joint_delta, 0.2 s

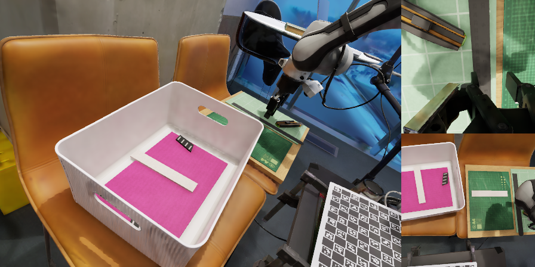R joints -34 46 1 -97 1 144 -32, 563 -360 70, 2 3 -100, 6 100 3, 41. Camera 455 442 440, 33 -73 -60, -77 -57 27

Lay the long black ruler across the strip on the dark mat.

R496522501528484486465499
